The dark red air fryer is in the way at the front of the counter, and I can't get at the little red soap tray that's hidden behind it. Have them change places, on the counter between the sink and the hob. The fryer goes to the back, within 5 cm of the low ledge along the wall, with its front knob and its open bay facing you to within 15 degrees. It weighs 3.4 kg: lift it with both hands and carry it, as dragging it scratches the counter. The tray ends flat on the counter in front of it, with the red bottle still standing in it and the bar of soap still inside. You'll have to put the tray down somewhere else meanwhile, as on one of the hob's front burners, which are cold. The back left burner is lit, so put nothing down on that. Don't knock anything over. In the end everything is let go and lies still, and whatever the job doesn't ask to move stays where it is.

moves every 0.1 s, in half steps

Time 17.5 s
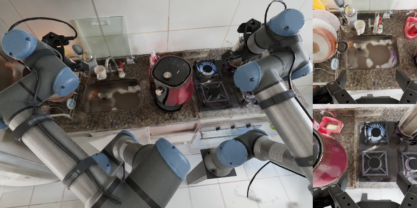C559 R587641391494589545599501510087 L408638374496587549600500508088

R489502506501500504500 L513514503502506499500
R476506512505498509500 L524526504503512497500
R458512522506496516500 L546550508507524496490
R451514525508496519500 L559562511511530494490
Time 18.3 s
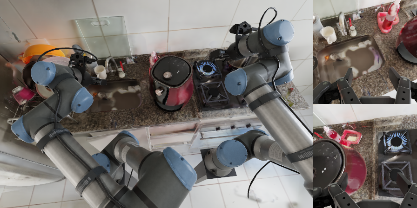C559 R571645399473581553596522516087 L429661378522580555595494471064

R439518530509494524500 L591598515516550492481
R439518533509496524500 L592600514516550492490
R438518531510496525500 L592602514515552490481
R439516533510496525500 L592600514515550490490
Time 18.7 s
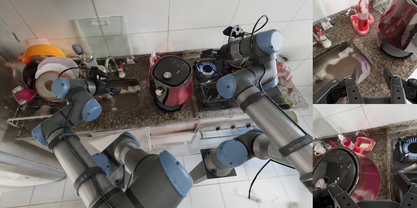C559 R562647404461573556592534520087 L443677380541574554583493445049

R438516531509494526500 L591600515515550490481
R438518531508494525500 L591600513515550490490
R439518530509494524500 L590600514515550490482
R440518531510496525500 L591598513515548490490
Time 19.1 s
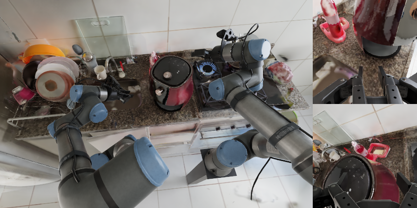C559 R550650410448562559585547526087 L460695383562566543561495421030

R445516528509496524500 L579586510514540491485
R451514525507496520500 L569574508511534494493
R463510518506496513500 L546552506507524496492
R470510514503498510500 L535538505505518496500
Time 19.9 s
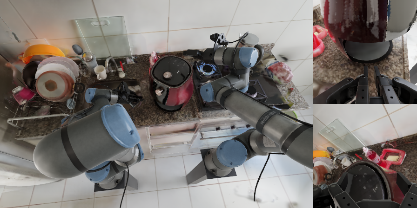C559 R539652416438549561576558531087 L475712384575559531538500408013

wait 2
R500502500 L501500502
R500504500 L504500502
R500506500 L505502503
R500508500 L507502502
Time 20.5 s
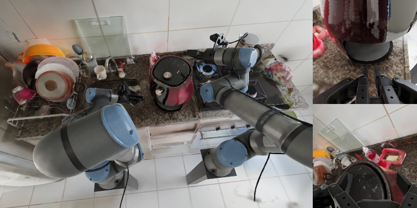C559 R539653416438549561576558531087 L475712385575559531538500408013

R500506500 L506502501
R500506500 L506500501
R500506500 L506502501
R500508500 L507502502
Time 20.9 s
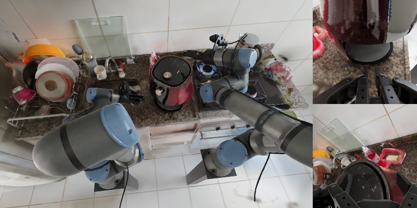C559 R539654416438549561576558531087 L476712385575559531538500408013

R500506500 L507502502
R500506500 L506502501
R500506500 L506502501
R500508500 L506502501500498500500
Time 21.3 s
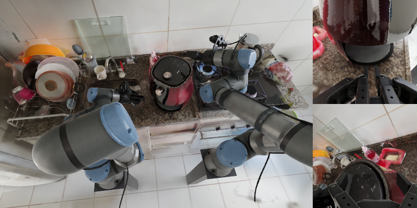C559 R539655416438549561576558531087 L477712386575559531538500408013

R499506498 L507502499
R499506498 L506502501
R500506500 L506502501
R500506500500498500500 L506502501
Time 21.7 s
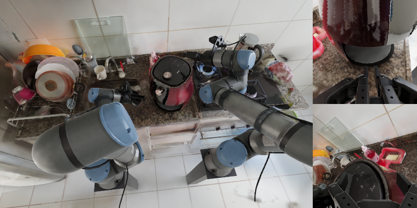C559 R539656416438549561576558531087 L478712386574559532539500408013

R500506500 L506500501
R500506500 L506500501
R500504500 L506502501
R500506500 L507502502
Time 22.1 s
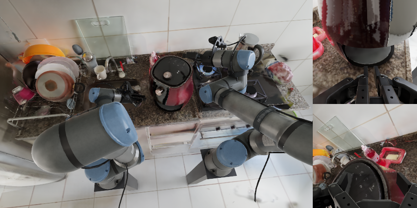C559 R539657416437549560575558532087 L479712386574559532539500408013

R500506500 L507502502
R500506500 L506502501
R500506500 L504500502
R500506500 L506500501
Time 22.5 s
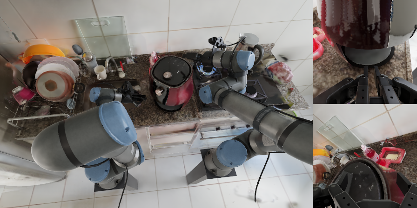C559 R539657416437549560575558532087 L480712387574559532539500408013

R500508500 L507502502
R500506500 L507502502500498500500
R500506500 L507502502
R500506500 L506500501
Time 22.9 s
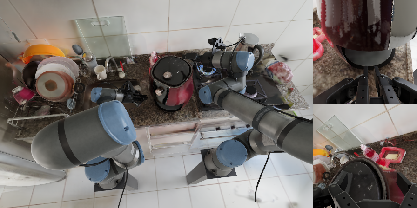C559 R539658416437549560575558532087 L481712387574559533540501408013

R500508500 L506502501
R499506498 L504502502
R499506498 L506502501
R500506500 L506500501
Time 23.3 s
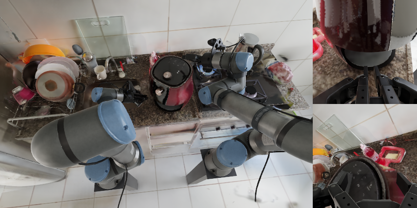C559 R538659416437549560575558532087 L481712387574559532540501408013

R500506500 L507500502
R500506500 L507502502
R500506500 L505502503
R500506500500498500500 L504500502
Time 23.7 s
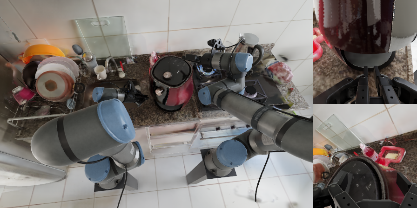C559 R538660416437549560575558532087 L483713388574559532540500408013

R500506500 L504500502
R500506500 L505500503
R500506500 L504500502
R500506500 L504500502
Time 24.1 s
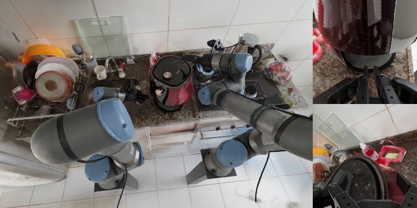C559 R538661416436549559575558532087 L483713388574559532540500408013

R502506499 L504500502
R500506500 L507500502
R500506500 L505500503
R500506500 L505500503
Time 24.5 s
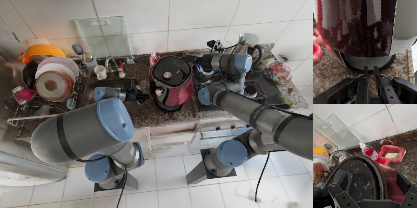C559 R538662417436549559575558532087 L484712388574559532540500408013

R500506500 L504500502
R500506500 L506502501
R500506500 L504502502
R499506498 L507502502
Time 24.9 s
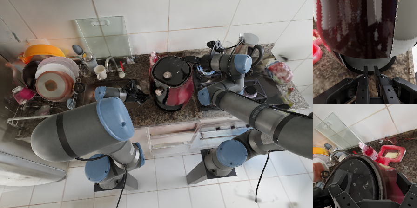C559 R538663417436549559575558532087 L485713389574559533540501408013

R499506498 L504500502
R500506500 L505500503
R500508500 L504500502
R500508500 L507502502500498500500
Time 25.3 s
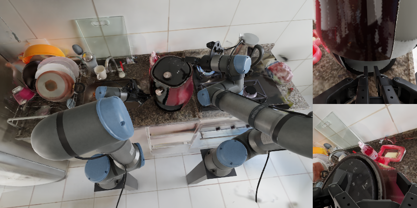C559 R538664417436549559575558533087 L486712389574559533540500408013

R500506500 L504502502
R500506500 L506502501
R500506500 L506502501
R500506500 L506500501
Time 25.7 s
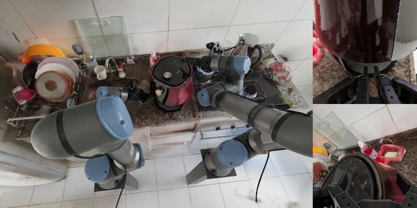C559 R538665417436549559575558533087 L487712389574559533541501409013

R500506500 L504502502
R500506500 L505500503
R500506500500498500500 L505500503
R500506500 L504500502
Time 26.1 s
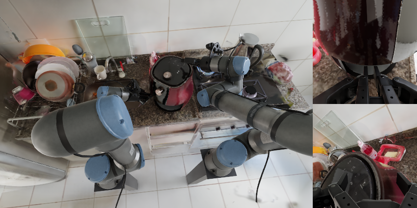C559 R538666417436549559575558533087 L488712390574559533541500409013

R499506498 L503502503
R497504500 L504502502
R496506498 L505500503
R497506497 L504500502
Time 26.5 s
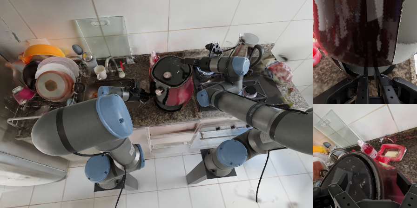C559 R537666417436549559575557533087 L489712390574559533541500409013

R497506497 L505500503
R499504498 L504500502
R497504500 L505500503
R497504500 L504500502
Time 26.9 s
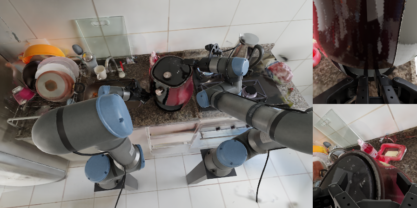C559 R537667416436549559575557533087 L490712391574559533541500409013

R496506498 L505500503
R499504498 L504500502
R499504498
hold
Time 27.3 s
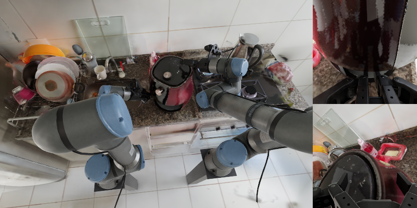C559 R536668416436549559575557533087 L490712391574559533541500409013

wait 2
R499502498 L500498500
R496500498 L500496500
R495500497 L500494500
R495500497 L500492500
R496500495 L500492500
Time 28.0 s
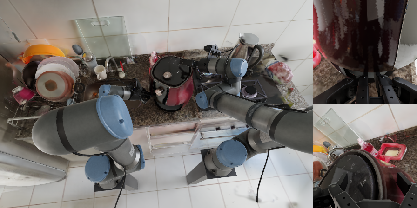C559 R536668416436549559575557533087 L490711391574559533541500409013

R495498497 L500494500
R495498497
R495500497 L501498502
R495500497
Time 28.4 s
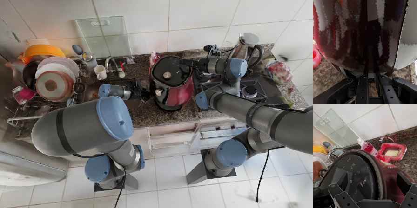C559 R536668416436549559575557533088 L490711391574559533541500409013

R495500497 L501496502
R495498497 L501496502
R496498495 L501496502
R496498495 L501496502
R495498497 L503496500
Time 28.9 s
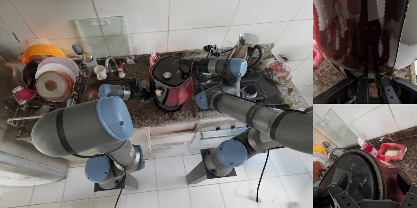C559 R536668416437549559575557533088 L490711391574559533541500409013

R495498497 L503496500
R495498497 L503496500
R495498497 L501496502
R495498497 L501496502
R495498497 L503494500
R495498497 L504494502
R495496497 L505492503
R495494497 L507488505
R495492497 L507486505
R492488496 L505482503
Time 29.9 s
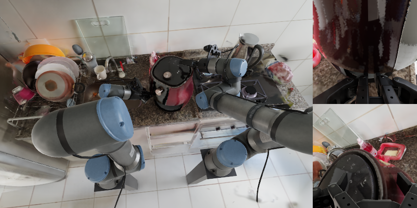C559 R536668416437550560576557532088 L491711391573560533541499409013

R492484496 L505478503
R492480496 L505474503
R489478493 L503474503
R486478493 L500472503
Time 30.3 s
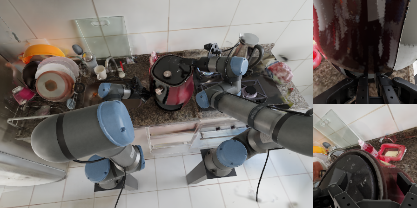C559 R536666416437550560576557532088 L490708391573560532541499409013

R481478490 L494474499
R478480489 L492474499
R473480486 L486474496
R469480484 L482474494
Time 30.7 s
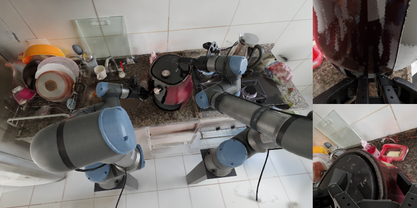C559 R533663415437550560576557532088 L488706390573560532541499409013

R465482483 L477476491
R463486481 L477480491
R462488480 L475482489
R462492480 L475486489
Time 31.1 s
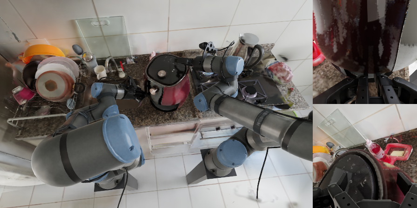C559 R528661412437550560576557532088 L483704387573560532541500409013

R462494480 L475488489
R463496481 L477490491
R464496478 L475490489
R464496478 L475490489
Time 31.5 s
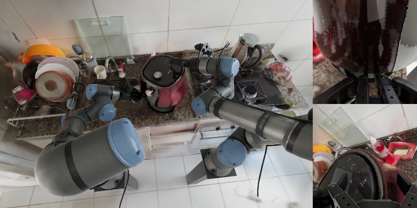C559 R523661410437550560576557532088 L478704385573560532541500409013

R464496478 L475490489
R462496480 L475490489
R462496480 L473492489
R462496480 L474492491
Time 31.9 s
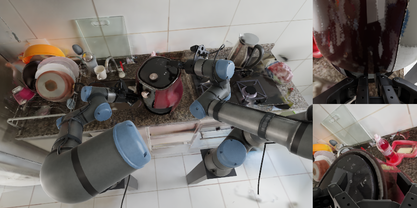C559 R517661407437550560576557532088 L472704382574560532541499409013

R462496480 L474492491
R464496478 L474490491
R464496478 L472490492
R464496478 L472492492
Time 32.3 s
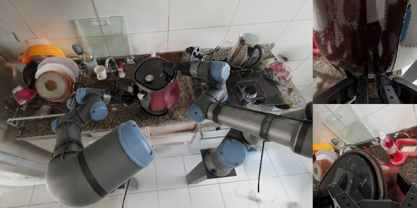C559 R513661405437550560576557532088 L468704380574560532540499409013

R462498480 L472494492
R462498480 L474494491
R464500478 L474496491
R464504478 L474498491
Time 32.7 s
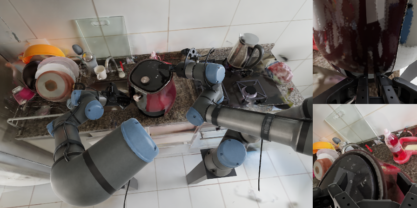C559 R507661402437550560576557532088 L462704377574559532540500409013

R468506480 L476500494
R473508483 L482504497
R477512485 L487508497
R480514488 L490510498
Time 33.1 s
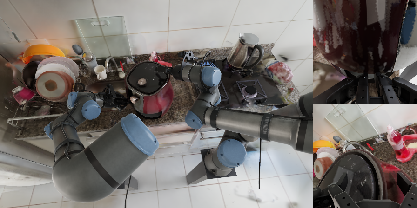C559 R504663400437550560576557532088 L458706376573560533540500408013

R485514492 L497512500
R489514493 L501512502
R492512494 L505512503
R495504494 L501510502
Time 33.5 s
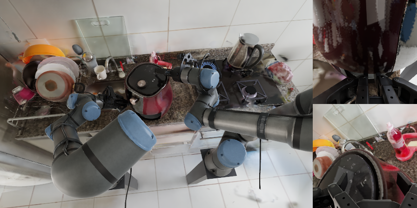C559 R503666400437550560576557532088 L457709375573560533540500409013

R498500494 L500508500
R499496496 L497508500
R502494499 L497508500
R503496500 L497508500
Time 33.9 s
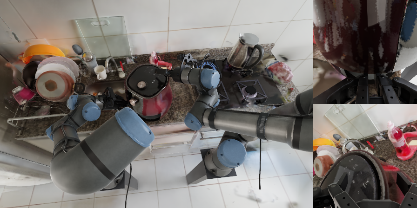C559 R503666399436550559575557533087 L457710375574559533540500409013

R504498502 L499506498
L500506500
L500506500
R501500502 L500506500
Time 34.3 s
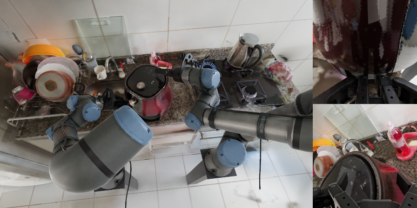C559 R503666400436549559575558533087 L457711375574559533541501409013

R501502502 L500504500
L500504500
hold
R500502500 L502504499
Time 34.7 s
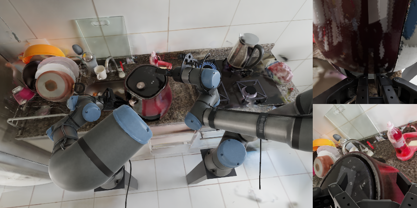C559 R503666400436549559575558533087 L457712375574559533540501409013

hold
R500504500 L502504499
hold
R502502499 L500504500
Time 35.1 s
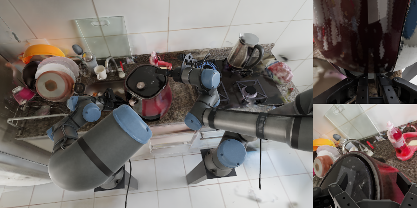C559 R503667400436549559575558533087 L457712375574559533540501409013

R503502500
R500502500 L502504499
hold
L503500500
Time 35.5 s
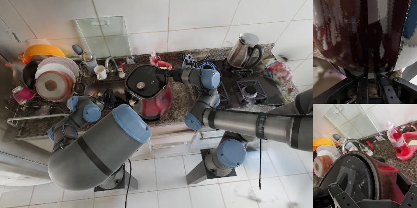C559 R503667400436549559575557533087 L457713375574559533541500409013

R499502498
R497502500 L504498502
hold
hold
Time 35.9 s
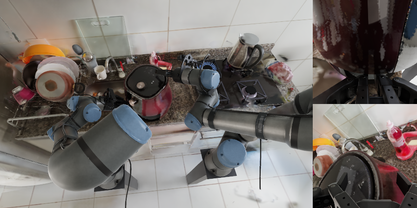C559 R503667400436549559575557533087 L457712375574559533541500409013

hold
hold
R503484500 L489504496
R505468503 L480508491
R517444512499500498500 L456506482
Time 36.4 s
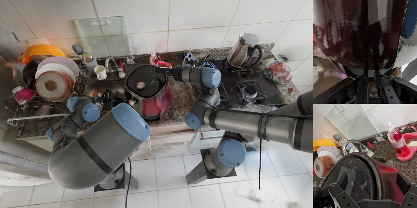C559 R504664400436550559575557533087 L455713374574559533541500409013

R526430522496502498500 L444500476500502500500
R550456560481508487489 L434498474
R566490591466512478489 L434498474500504500500
R579522617457514471480 L446500479
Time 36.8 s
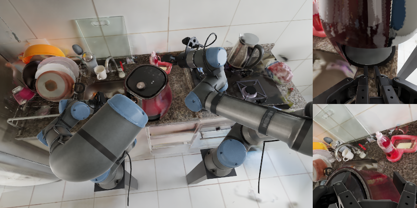C559 R513658412444563554582554521077 L444713370574559532539500408013

R577528618456514472490 L460498484
R574540620454516470482 L482500491
R569548620454516470490 L492500496
R555570613454514470482
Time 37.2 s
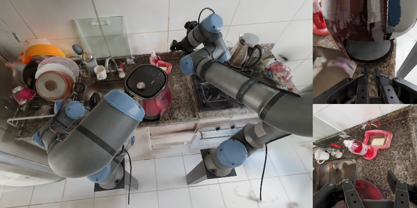C559 R525664431461583540591542501059 L440713368575558532539500408013

R544586606456514472490
R524608592460514474485
R512618583464512475493
R495630566469510479489
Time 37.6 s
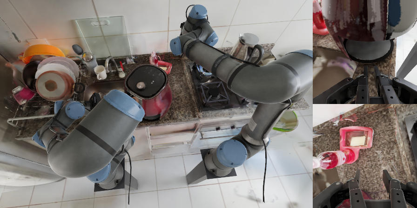C559 R530685450480597516596522483043 L440713368575559532539500408013

R487632560471510480494
R480634551473510483491
R477632548473508483495
R481616539478508487493
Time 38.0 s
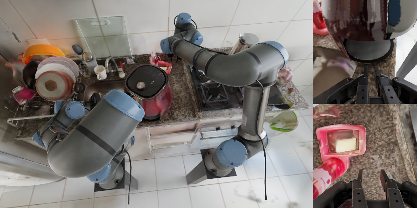C559 R527708460492600500596508475034 L440713368575559532539500408013

R484600534481506487500
R488570523488504492500
R491550518491502492500
R495522507
